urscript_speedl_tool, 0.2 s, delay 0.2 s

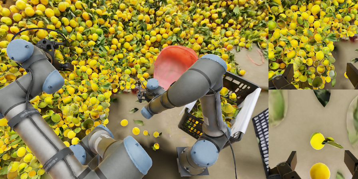R 118 1142 588, 0 100 0, -5 0 100, 79. L -363 631 525, 1 88 47, 100 -2 3, 87. Camera 1239, 0 84 55, 100 0 0

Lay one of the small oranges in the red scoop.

speedl(in_tool([0.003, -0.002, 0.242, 0.00, 0.00, 0.00]), a=5) # right
rq_move(26) # right
speedl(in_tool([0.000, 0.000, 0.000, 0.00, 0.00, 0.00]), a=5) # left
rq_move(2) # left
